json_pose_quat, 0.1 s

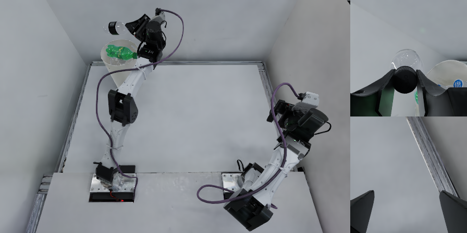R 232 -429 264, 88 -26 -39, -30 -95 -5, 88. L 624 221 383, 79 60 8, 39 -40 -83, 29. Camera -160 18 956, 48 0 -88, 0 -100 0
{"right": {"position": [0.232, -0.429, 0.264], "rotation": [0.063, 0.823, -0.143, 0.547], "gripper": 0.088}, "left": {"position": [0.624, 0.221, 0.383], "rotation": [0.536, -0.670, 0.113, -0.501], "gripper": 0.029}}

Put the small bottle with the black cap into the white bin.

{"right": {"position": [0.232, -0.429, 0.263], "rotation": [0.063, 0.823, -0.142, 0.546]}, "left": {"position": [0.624, 0.220, 0.375], "rotation": [0.529, -0.671, 0.118, -0.505], "gripper": 0.000}}
